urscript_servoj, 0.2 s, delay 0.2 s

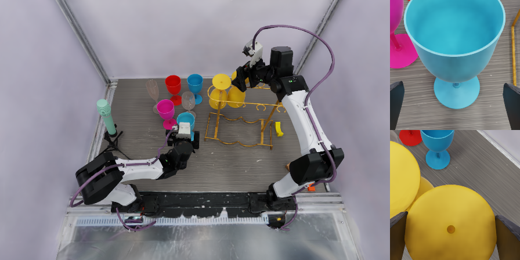R joints 10 91 99 -35 -29 -19, 427 -158 356, 68 61 -40, 69 -72 8, 75. L joints -59 81 30 31 -54 -16, 285 79 142, 97 -7 -22, -7 -100 -2, 86. Camera -162 11 973, 49 2 -87, -1 -100 -3
servoj([0.1687, 1.5798, 1.7227, -0.6134, -0.5012, -0.3327]) # right
rq_move(35) # right
servoj([-1.0374, 1.4134, 0.5221, 0.5377, -0.9359, -0.2706]) # left
rq_move(2) # left

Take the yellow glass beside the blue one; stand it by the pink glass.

servoj([0.0987, 1.7229, 1.9351, -0.6343, -0.5760, -0.3069]) # right
rq_move(75) # right
servoj([-1.0546, 1.1885, 0.6191, 0.2025, -0.9344, -0.4291]) # left
rq_move(0) # left
